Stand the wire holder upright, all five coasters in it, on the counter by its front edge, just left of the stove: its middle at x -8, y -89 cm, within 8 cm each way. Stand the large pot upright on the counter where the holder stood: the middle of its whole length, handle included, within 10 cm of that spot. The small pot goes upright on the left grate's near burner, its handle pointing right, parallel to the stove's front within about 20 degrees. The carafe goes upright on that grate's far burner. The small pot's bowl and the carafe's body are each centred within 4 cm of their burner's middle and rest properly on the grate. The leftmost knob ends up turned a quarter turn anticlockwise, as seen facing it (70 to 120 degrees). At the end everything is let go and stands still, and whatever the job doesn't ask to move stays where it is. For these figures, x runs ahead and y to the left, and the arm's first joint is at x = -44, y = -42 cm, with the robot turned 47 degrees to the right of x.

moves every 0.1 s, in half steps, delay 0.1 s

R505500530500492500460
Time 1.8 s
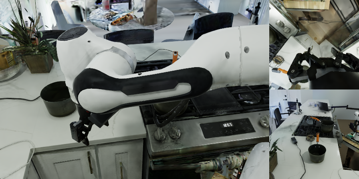C538 R470639367503600504442505418087e583566332

R510500558500486500460
R515500586500480500460
R513500578500482500466
R511500584502480501476
R509498587502478501486
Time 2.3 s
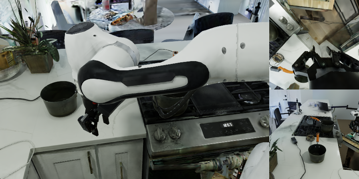C538 R473640376503600503448504415048e583566333

R508496597502474501500
R504494580502480501500
R503492583502478501500
R502492587502476501500
R503492600504474501500
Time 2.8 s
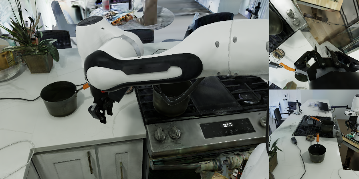C538 R476641390503600503458504409039e582566336

R501492583504480501500
R500492587502480501500
R502492589502476501500
R505492602502474501500
R501492585502480501500
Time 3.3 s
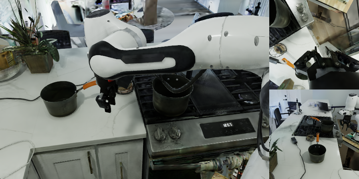C538 R478640404502600503469503405039e579567339

R502492587502478501500
R501492591504476501500
R505492602504474501500
R503492585504480501500
R504492590502480501500
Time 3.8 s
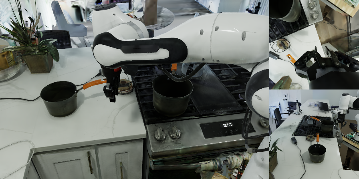C538 R481641418501600503481503402039e576568344

R503492594502476501500
R504492604502474501500
R501492585502480499500
R502492587502480499500
R502492589501476498500
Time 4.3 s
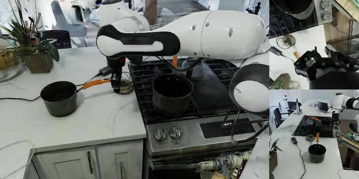C538 R483641433500600504492504400039e573569350

R507490601500474500500
R506490582500480500500
R510492583498480499500
R507492584498478499500
R509492593496474499500
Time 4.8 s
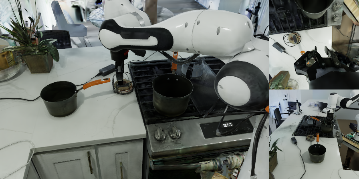C538 R485641448500600505504505400039e568572357

R506492574496480499500
R503498577496478499500
R502502579496474501500
R504506590496470501500
R502504571494476500500
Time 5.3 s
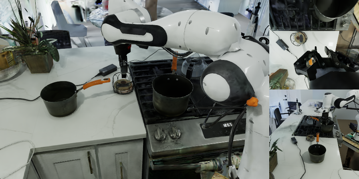C538 R488642462500600506518506402039e564577365

R504514573494478500500
R501524575496478501500
R501532583495476503500
R500524564495482503500
R500536562495480503500
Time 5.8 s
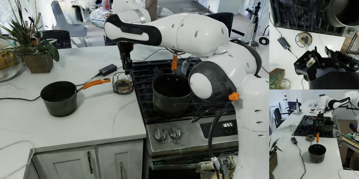C538 R491647475500600505530505405039e561583374

R499544560495478503500
R499552560497476503500
R495542550497480503500
R491542541498486506500
R486536531500490506500
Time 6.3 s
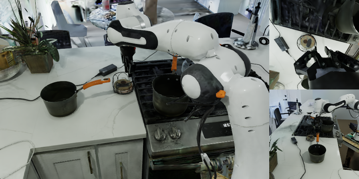C538 R493657484501600503540502408039e558590381

R486532523500492506500
R487528519500494506500
R490524516500494506500
R490520514500494506500
R493518513500494506500
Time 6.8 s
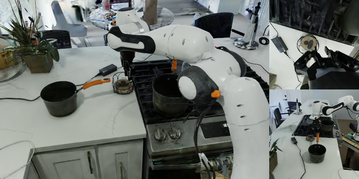C538 R492664487501600503542502409039e557593383

R494516509500496506500
R494516509500496506500
R494516507500496506500
R495512505498496506500
R495506505498496506500
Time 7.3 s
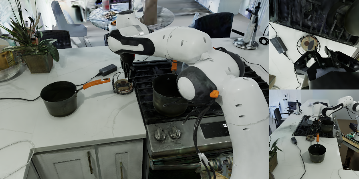C538 R492667488501600503543502410039e557594384

R493502504500496506500
R493498504500496506500
R493498502500496506500
R493498502498496506500
R496498501498498506500
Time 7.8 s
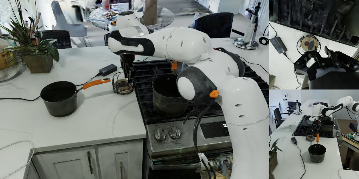C538 R492668488501600503544503410039e557594385

hold
hold
hold
hold
hold
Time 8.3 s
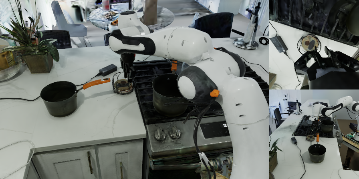C538 R492668488498600503544503410039e557594385

hold
hold
R499520496
R497538495
R496548493
R496548491
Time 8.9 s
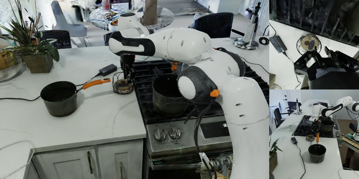C538 R491671488498600503544503410039e557594385

R496540493
R495532495
R495526497
R496522499
R496522501
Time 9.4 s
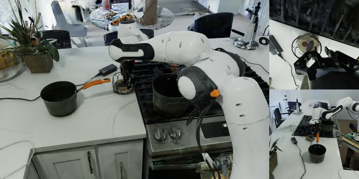C538 R491678487498600502545503411039e557594385

R496522501
R495522503
R495516503
R495510503
R497506503
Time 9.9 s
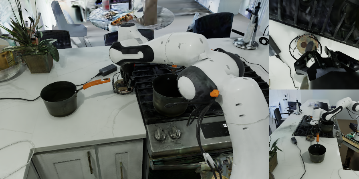C538 R491681486498600502545503411039e557594385

R495504503
R497504503502500499460
R497504503502500499460
R499502504502502499464
R501500502501502498474
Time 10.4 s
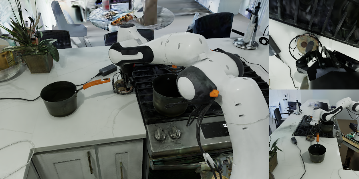C538 R490681487497600503545504411020e557594385

R503500503501502498485
R503498503501500498493
R503498503501500498494
R504498501501500498494
hold
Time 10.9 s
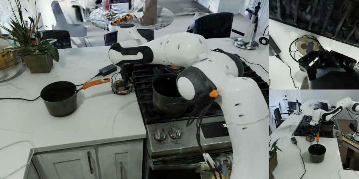C538 R490681487497600503545504411005e557594385

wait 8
R506472485
R510446470
R516442440
R520438414
R525444395
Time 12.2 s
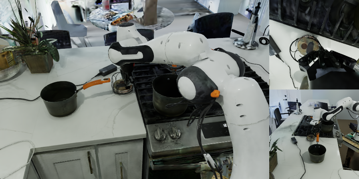C538 R491679485499600503545503411005e557592383

R531456382
R530468378
R530478378503500505494
R524482376505500505495
R517484376505500505495
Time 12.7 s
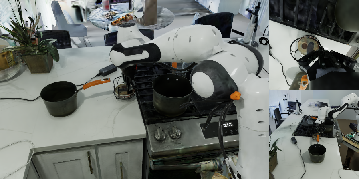C538 R494675468501600501544500410005e563581372

R514482375507500506495
R505480377506498508495
R501480378506498508495
R498480382507500506495
R493484384507500506495
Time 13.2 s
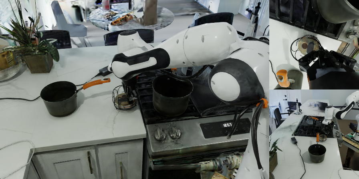C538 R495675448501600500545500410005e569573360

R490486388507500506495
R489488398507500506495
R494488420507500506495
R497498439506500508495
R497506454506500508495
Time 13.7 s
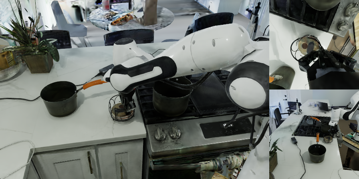C538 R492676430501600500545500410005e573570351

R499512463506500508495
R496512466507500506495
R495506470507500506495
R494500474507500506494
R497502472504500507495
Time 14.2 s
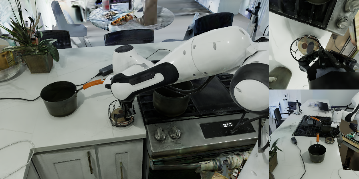C538 R492680426501600501544501410005e574569350

R497506472505500505494
R497508470503498505495
R497508470
R499506473
R500504477
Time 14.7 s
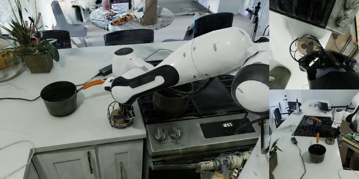C538 R491681424500600502544502410005e574569349

R502502478
R501502480
R501502480
R501502480
R502500486
R502498492
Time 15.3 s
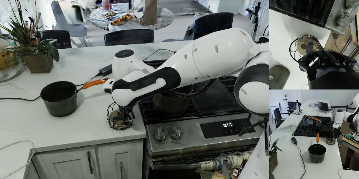C538 R491682422499600503545503411005e575568348

hold
R501496504
R498496506
R498496506
R497496503
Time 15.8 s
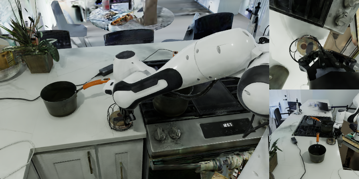C538 R491682421499600503545503411005e575568347

R497498503
R497498503
R497498503
R497498503
R497498503
R497498503500500500534
R497498503500500500534
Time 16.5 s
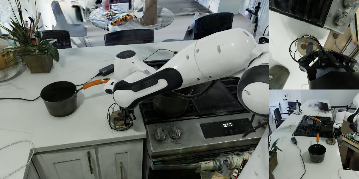C538 R492682421498600503544503410006e575568347

R497498503500500500532
R498502499500500500522
R501506496498500499512
R501506496
R503506497
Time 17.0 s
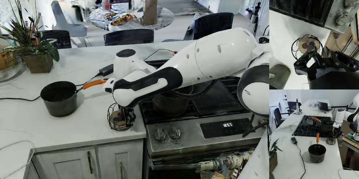C538 R491680422498600504544504410039e576568347

R503506497
R503506497
R503506497
R503506497
R502506499
R502504499
R508460502
R514416504500498500500
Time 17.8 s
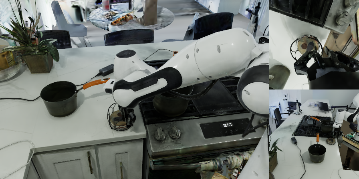C538 R491681421498600503544503410039e576568346

R538382512502492501500
R561362518504488501500
R583362522503486503500
R595368523503484503500
R602380522503484503500
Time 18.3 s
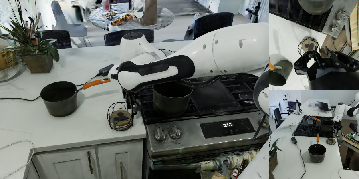C538 R499663425498600503550504413039e583566340

R604386523503484503500
R598406521503484503500
R592422520503486503500
R586438518504486501500
R586454518502488501500
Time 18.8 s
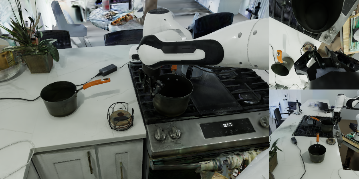C538 R517646430495600505558507419039e593565331

R592462522502488501500
R593470522502488501500
R599478524504488499500
R604484521504488499500
R603490518505488497500
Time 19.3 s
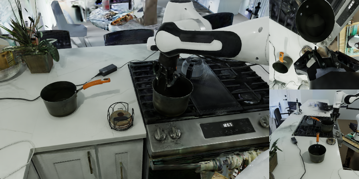C538 R532640435492600505564509424039e598566328

R607498519505488497500
R605502519507486498500
R599506517507488498500
R578504512507490498500
R560514509507494498500
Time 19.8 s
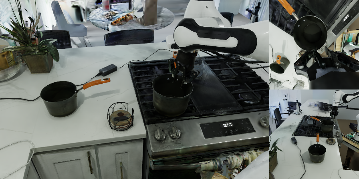C538 R548641439491599505570510429039e602566325

R545520510507496496500
R539524510507496496500
R534524513507498496500
R532520512507498498500
R529516514507500498500
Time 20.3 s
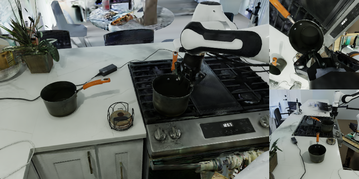C538 R554644439491600504572509432039e604567324

R529514514509500498500
R527514515509500496500
R528514513509500496500
R524510512507500496500
R522504512507500498500
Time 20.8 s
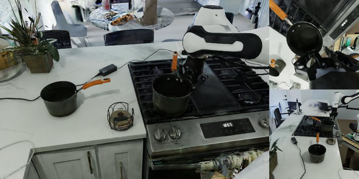C538 R557648440491599504573510432039e604567324

R518500511507500498500
R515498512507500498500
R514498510507500496500
R514498510507500496500
R513498507507500498500
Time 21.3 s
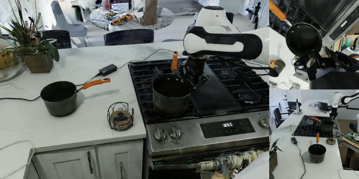C538 R558648441491600505573510432039e604567324

R507500504
R504498499
hold
hold
hold
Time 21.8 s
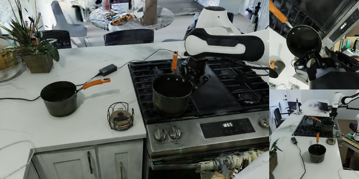C538 R560648441492599507573511433039e605567323

hold
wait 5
R499524502
R502544501
R504556501
R506556502
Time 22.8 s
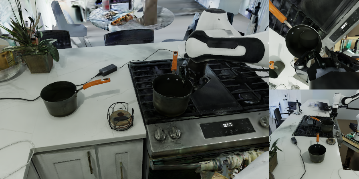C538 R560650441492599508573512433039e605567323

R507548504
R505538505
R505532505
R503522505
R502520507
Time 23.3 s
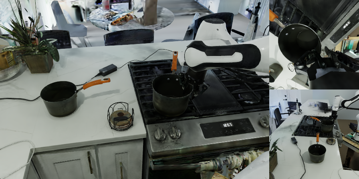C538 R561658441492599508572511432039e605567324

R502520507
R502522507
R502524507
R502518507
R502512507
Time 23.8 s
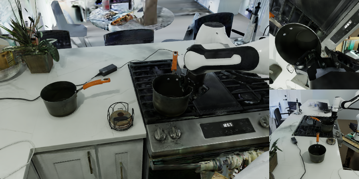C538 R561661440492599508572512432039e605567325

R500508506
R500506506
R502504507498500499460
R502504507498500499460
R502502507500500500464
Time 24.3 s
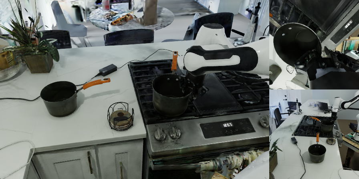C538 R561662441492599507572511432030e604567325

R500500506500498500474
R499498504500498500484
R499496502500498500495
R499496502500498500495
R499496502500498500495
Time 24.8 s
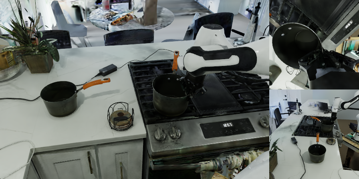C538 R561663441492599507572511432004e604567326

R499496502
R499496502
R499496502
R499496502
R499496502
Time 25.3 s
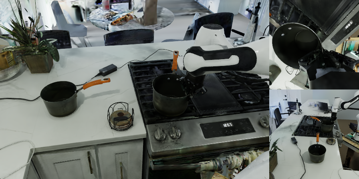C538 R561663441492599507573511432004e604567326

R500496500
R500496500
R500496500
R500496500
R500496500
R500496500
R500496500
R500496500
R501496498
R501496498
R498496499
R498496499
R485470509
R470444519
R447442538500508500495
R427448551502514501495
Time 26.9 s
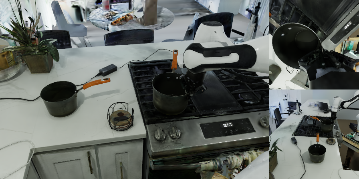C538 R560660442492599507573510433004e603566327

R415466558500520500495
R408484561498522499495
R407496565498522499496
R406500567498522499495
R406500569498524499495
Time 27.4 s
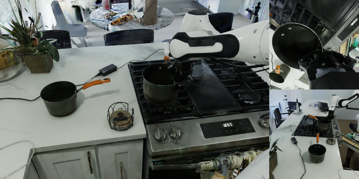C538 R547654451493599508568511427004e596566336

R406498569500524500495
R406498569500522500496
R404496566500522500496
R403498564499522502495
R403498564499524502495
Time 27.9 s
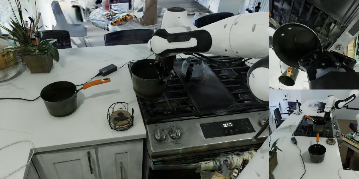C538 R531654462494599509560511421004e585567348

R403498562499522502496
R403498562500522500496
R402498561500522500496
R400500561499522502496
R398500560499522502496
